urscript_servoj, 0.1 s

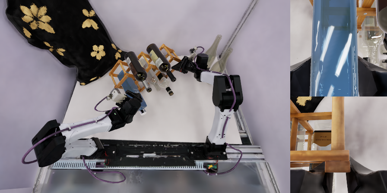R joints 2 124 80 20 -41 33, 537 -155 116, 65 69 -30, 30 -60 -74, 19. L joints -54 71 35 0 -49 -78, 282 101 146, 92 3 -40, 32 -65 69, 60. Camera -111 13 854, 49 3 -87, 1 -100 -3
servoj([0.0330, 2.1590, 1.3895, 0.3431, -0.7215, 0.5845]) # right
rq_move(198) # right
servoj([-0.9390, 1.2413, 0.6034, -0.0068, -0.8634, -1.3689]) # left
rq_move(75) # left

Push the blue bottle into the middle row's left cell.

rq_move(255) # right
servoj([-0.8345, 1.2591, 0.6138, 0.0981, -0.7468, -1.2350]) # left
rq_move(197) # left
